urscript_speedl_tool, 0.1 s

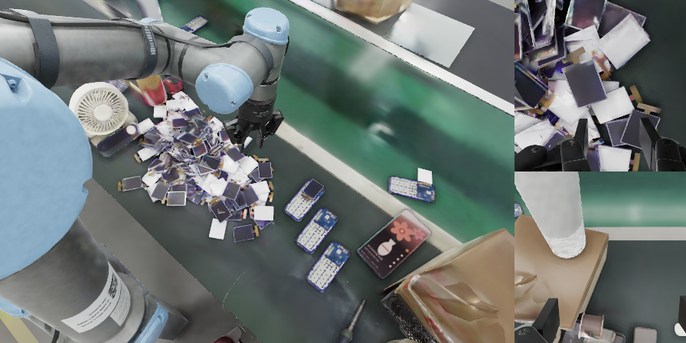R 442 317 -87, 32 88 36, 77 -2 -64, 88. L -16 664 434, -11 99 -12, 92 14 37, 42. Camera 749, 0 88 48, 100 0 0

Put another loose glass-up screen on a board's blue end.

speedl(in_tool([0.000, 0.000, 0.000, 0.00, 0.00, 0.00]), a=5) # right
rq_move(0) # right
speedl(in_tool([0.057, -0.043, 0.004, 0.00, 0.00, 0.00]), a=5) # left
rq_move(133) # left
